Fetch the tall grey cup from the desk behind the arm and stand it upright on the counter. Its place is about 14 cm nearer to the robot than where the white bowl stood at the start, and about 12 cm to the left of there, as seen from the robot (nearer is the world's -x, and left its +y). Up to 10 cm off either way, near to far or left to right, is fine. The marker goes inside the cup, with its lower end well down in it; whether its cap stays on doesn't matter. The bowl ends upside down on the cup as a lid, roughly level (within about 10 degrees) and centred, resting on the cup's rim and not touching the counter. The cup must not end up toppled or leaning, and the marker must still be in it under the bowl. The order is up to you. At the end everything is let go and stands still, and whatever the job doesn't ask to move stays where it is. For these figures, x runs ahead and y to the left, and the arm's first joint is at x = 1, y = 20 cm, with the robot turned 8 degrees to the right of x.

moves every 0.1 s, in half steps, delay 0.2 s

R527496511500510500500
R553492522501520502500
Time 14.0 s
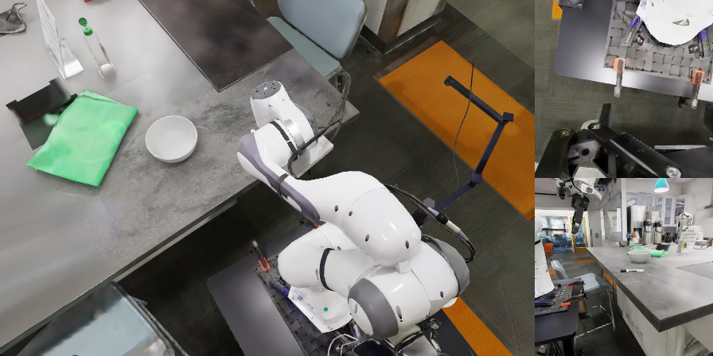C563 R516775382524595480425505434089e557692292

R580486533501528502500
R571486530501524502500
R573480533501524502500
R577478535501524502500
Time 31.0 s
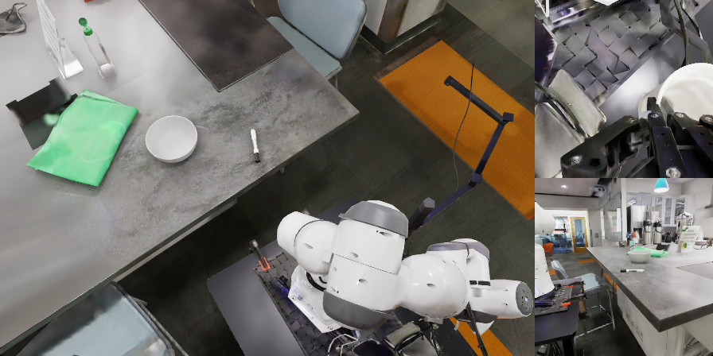C563 R602823315461590518520489597006e537683300

R528340498
R537336512
R540340524498502501495
R547352545498488504495
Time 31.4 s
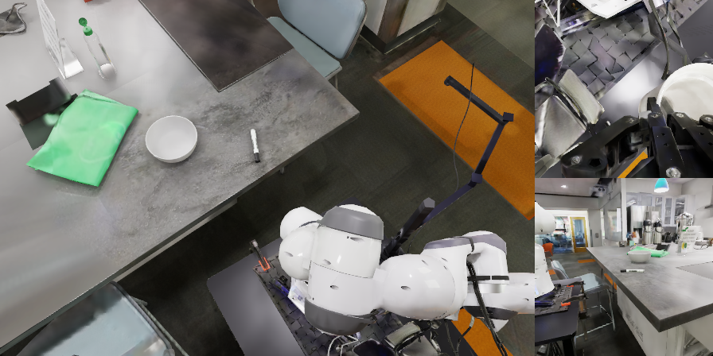C563 R606805315461590518519488598006e528684298

R556362561496476505495
R566378581494468506495
R576390591494462506495
R581404600494460509495
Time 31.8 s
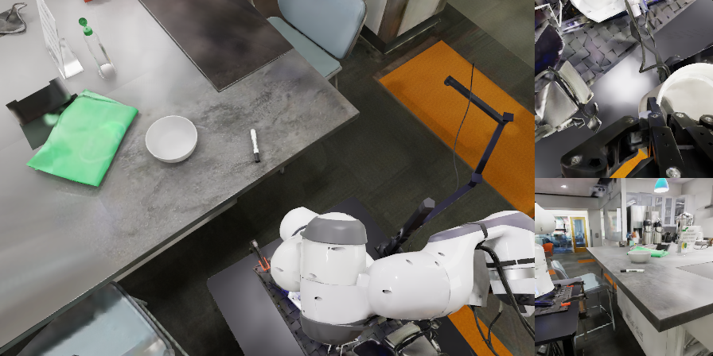C563 R614783320462591517512487598006e526685296

R584412600492458510495
R574426592491462508495
R562438581490466507495
R550446575490468507495
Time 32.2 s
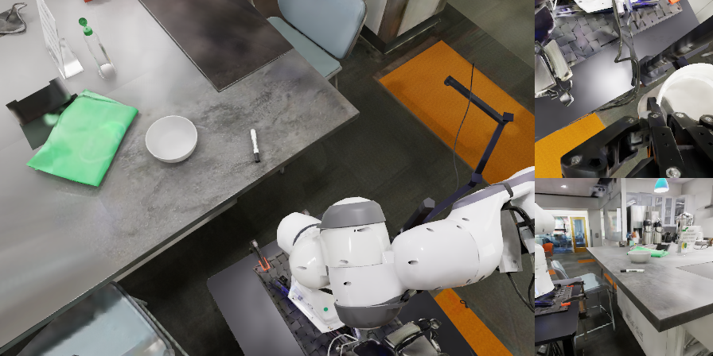C563 R624768336460591511492485599006e537682303

R534460552492476506495
R522464555492476506495
R511464563492476506495
R503462577494472506495
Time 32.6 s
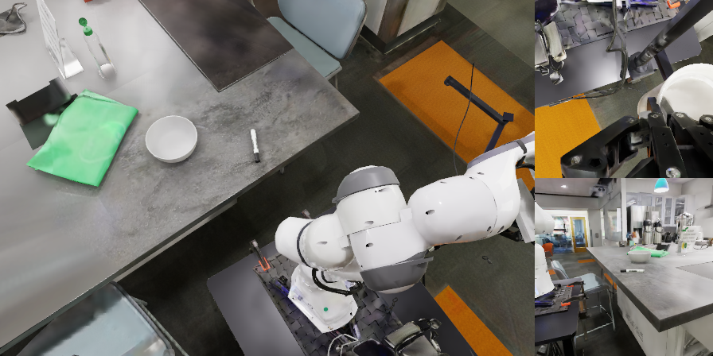C563 R630761347458591503478487597006e545680315

R503468565493478504495
R490472567493476504495
R477476570492476503495
R467476580493472504495
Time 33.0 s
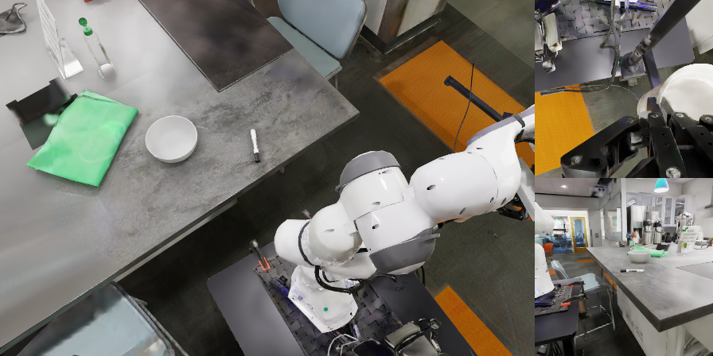C563 R631756358458591497465487593006e548679323

R471482565495478503495
R463486563495478503495
R455490562495480503495
R444492567495478503495
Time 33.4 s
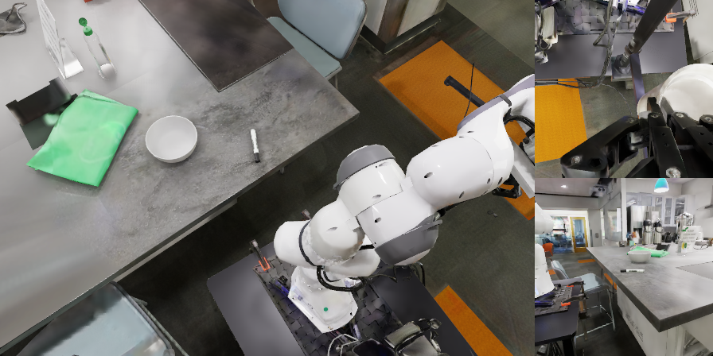C563 R627754369458591491453487588006e548679326

R449492556495482503495
R441496556495482503495
R434498556497482502495
R426500562497480502495
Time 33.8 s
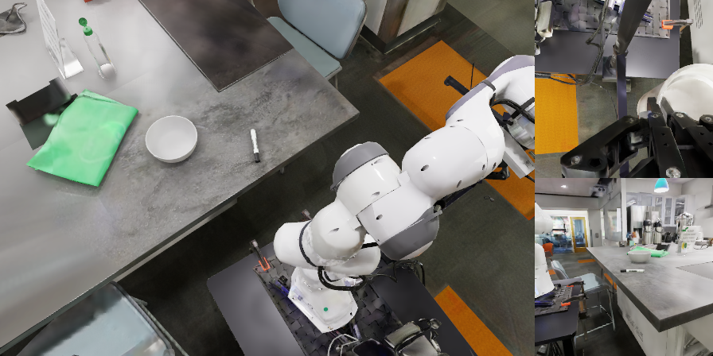C563 R621752379460590486444488582006e548679328

R434502549497484502495
R430504547496486501495
R427506546496484501495
R418506550496482501495
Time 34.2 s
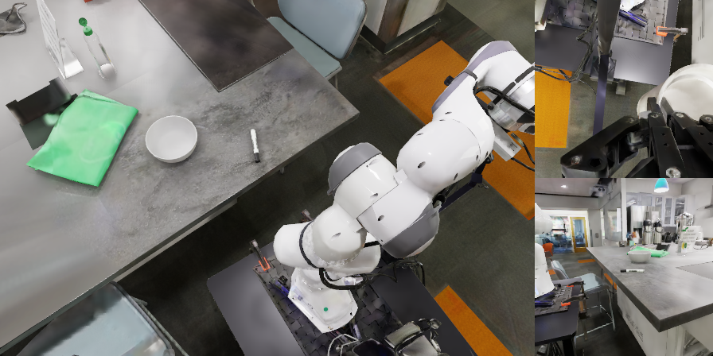C563 R614752387461590482436487576006e547678328

R431506541496486501495
R427508539494484499495
R424510537496484501495
R414512541497480499495
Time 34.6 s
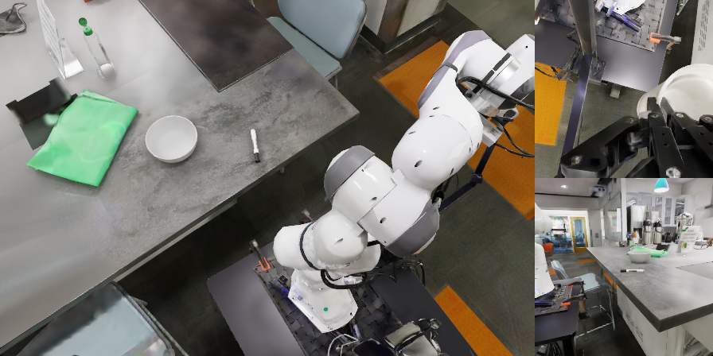C563 R603752396463590477428487568006e546678327

R427510532497486499495
R424512530496484498495
R418516528499484498495
R409518530499480498495
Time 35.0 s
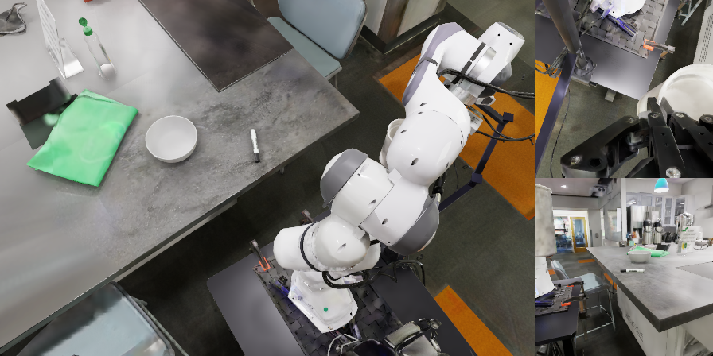C563 R593753401465589472420487559006e545678327

R423518525499486498495
R421520522501486497495
R417522520501484497495
R407524519501482497495
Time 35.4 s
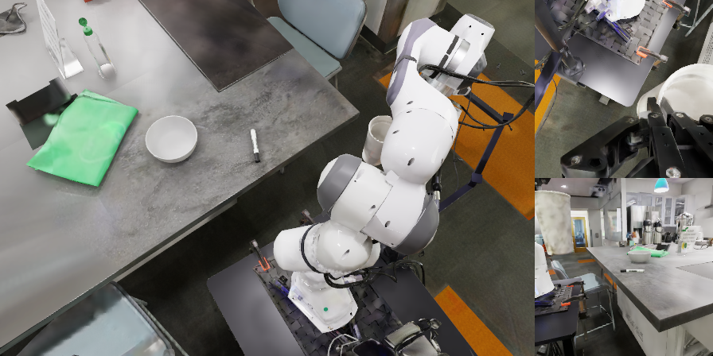C563 R583753405467589468415487551006e544678326

R421522515501486497495
R417524510501486497495
R414524505501484497495
R403526502500482500495
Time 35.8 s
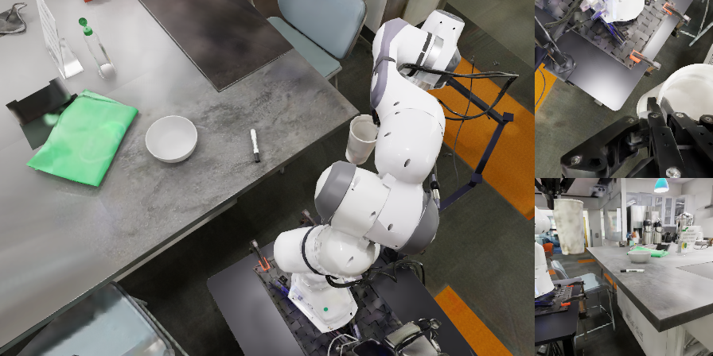C563 R571755408472589465410487541006e544678324

R417524502500486500495
R416526496502488499495
R413528493502486499495
R404528490502484499495
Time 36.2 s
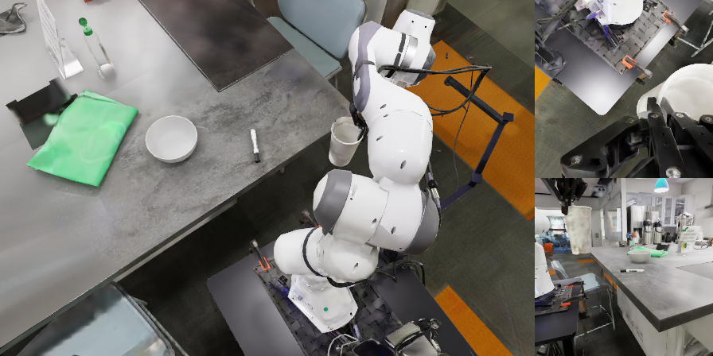C563 R558757409476589462405487530006e543678322

R417524491502488499495
R416526489502488499495
R413528489502488499495
R403530485500484500495
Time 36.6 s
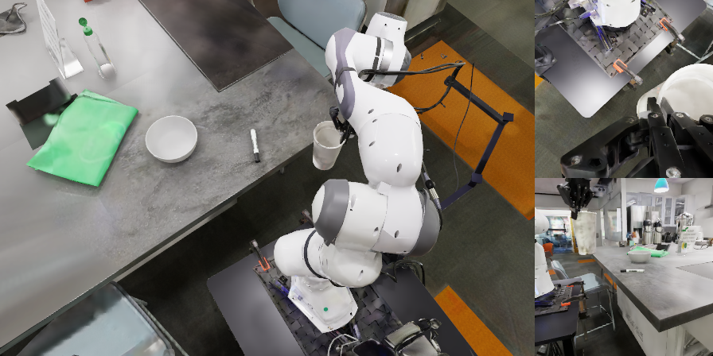C563 R546760408480589460403487520006e543679319

R419526487500488500495
R418526485501488497495
R416528486502488499495
R405528484502484499495
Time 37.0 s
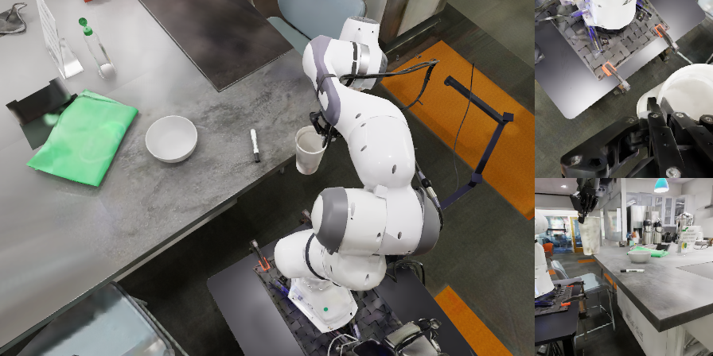C563 R535762406484589458401487510006e543679318

R419526487502488499495
R418526485499488498495
R416528486500488500495
R408528485500484500495
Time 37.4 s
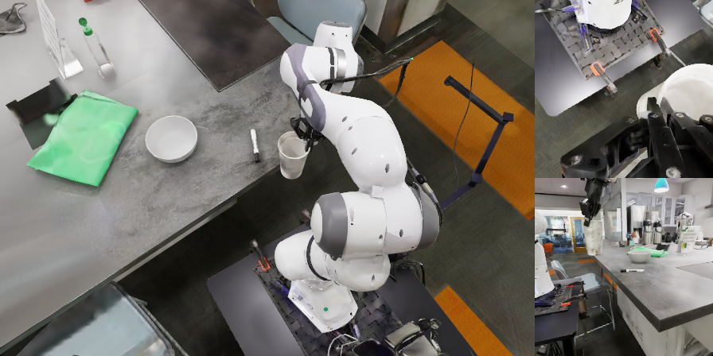C563 R523765404488590457401487500006e543679317

R422526487499488498495
R420528489499488498495
R416530489499486498495
R407534490499484498495
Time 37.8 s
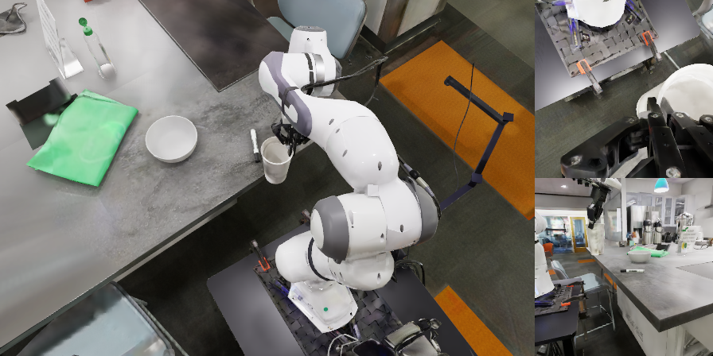C563 R511767402492590457401486490006e542679318

R422530492498488497495
R420532491498488497495
R415532492498488497495
R405532491498484497495
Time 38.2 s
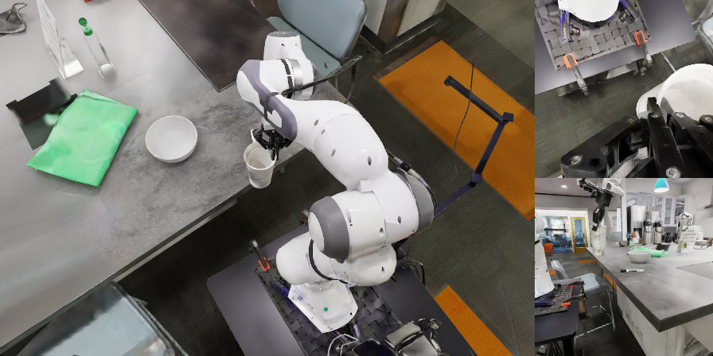C563 R500769401495590457403486481006e541678320

R421528493498488497495
R417526495496488498495
R414526497496486498495
R404526497496484498495
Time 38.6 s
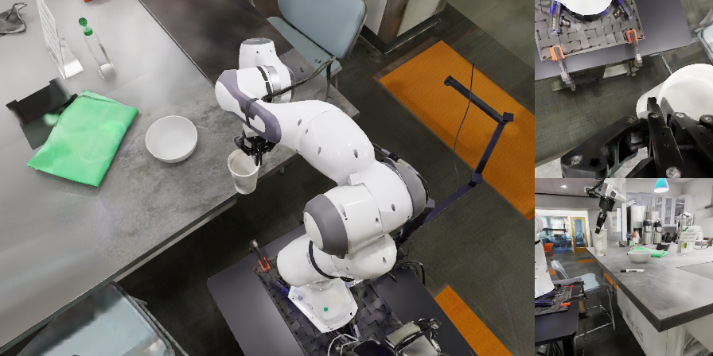C563 R488773398500590457405487471006e538677324

R418524500498486497495
R415526499498486497495
R411526497496486498495
R403528495496484498495
